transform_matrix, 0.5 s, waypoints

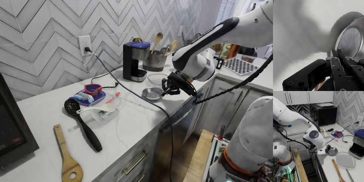R 412 -167 36, 46 10 -88, 86 18 47, 5. Camera 157 495 478, 48 -70 -53, -80 -59 5
matrix: -0.209 0.863 0.460 0.412 0.978 0.182 0.101 -0.167 0.003 0.471 -0.882 0.036; gripper: 0.005

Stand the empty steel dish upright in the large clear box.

matrix: -0.192 0.868 0.458 0.421 0.981 0.169 0.091 -0.196 0.002 0.467 -0.884 0.121; gripper: 0.000
